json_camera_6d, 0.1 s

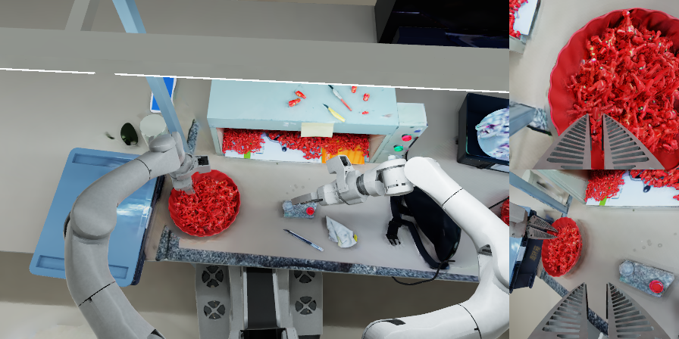R 139 98 1186, -61 24 75, 78 -1 63, 29. L -223 68 1344, 4 39 92, 22 89 -39, 17. Camera 1308, -1 -40 -92
{"right": {"position": [0.139, 0.098, 1.186], "rotation": [-0.163, -0.970, 0.180, 0.776, -0.013, 0.631], "gripper": 0.029}, "left": {"position": [-0.223, 0.068, 1.344], "rotation": [0.975, -0.218, 0.050, 0.220, 0.894, -0.391], "gripper": 0.017}}

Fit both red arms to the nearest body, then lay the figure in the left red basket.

{"right": {"position": [0.139, 0.098, 1.186], "rotation": [-0.163, -0.970, 0.180, 0.776, -0.013, 0.631], "gripper": 0.030}, "left": {"position": [-0.223, 0.066, 1.339], "rotation": [0.975, -0.215, 0.050, 0.217, 0.894, -0.392], "gripper": 0.018}}
